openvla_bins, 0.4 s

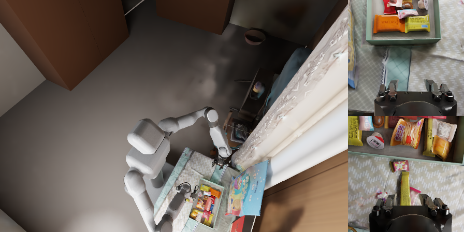R 92 719 1646, 3 54 84, -27 81 -52, 49. L 388 483 1742, -10 67 73, -92 -35 20, 56. Camera 1858, 0 -54 -84

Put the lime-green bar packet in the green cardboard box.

125 141 151 128 124 128 139 128 128 128 128 128 128 164
